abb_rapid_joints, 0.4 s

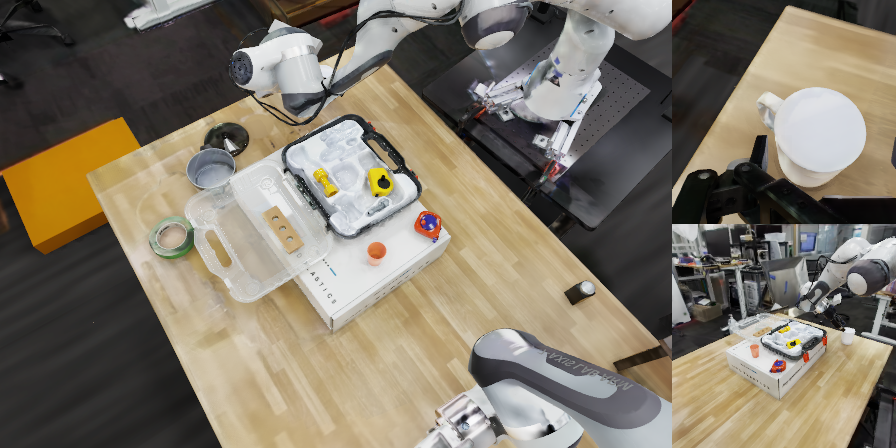R joints -18 65 -26 -65 -11 94 -49, 425 -465 97, -73 -17 -67, -25 97 2, 89. Camera 1001 268 1027, -30 -34 -89, -75 66 0
MoveAbsJ [-18.1,65.4,-26.1,-64.9,-11.3,94.3,-49.2], vmax, fine, tool0;
g_MoveTo 88.8;

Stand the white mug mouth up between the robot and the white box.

MoveAbsJ [-18.5,65.2,-26.1,-69.1,-11.0,99.7,-47.8], vmax, fine, tool0;
